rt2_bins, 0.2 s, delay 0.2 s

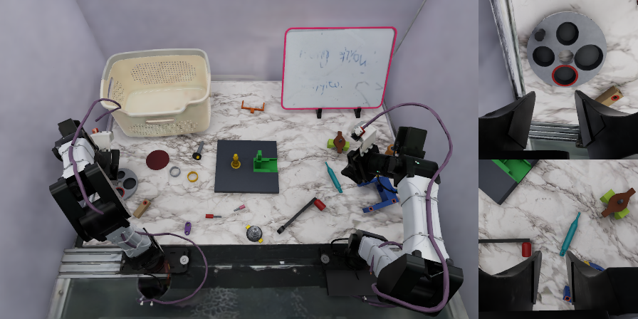R 233 -283 175, 57 48 -67, 64 -77 0, 34. L 241 474 82, 23 7 -97, 8 -100 -5, 55. Camera -168 55 940, 49 -1 -87, -1 -100 1

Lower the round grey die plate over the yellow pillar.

0 128 128 128 128 128 128 159 129 129 123 127 128 128 101
